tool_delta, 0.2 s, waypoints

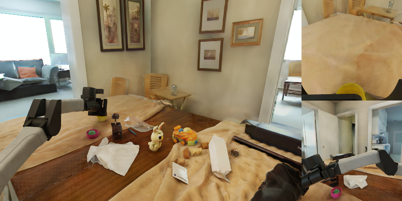R -302 393 997, 13 39 91, 99 -1 -13, 55. Camera 437, 0 29 96, 100 0 0

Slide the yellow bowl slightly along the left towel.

R501506490499497501460
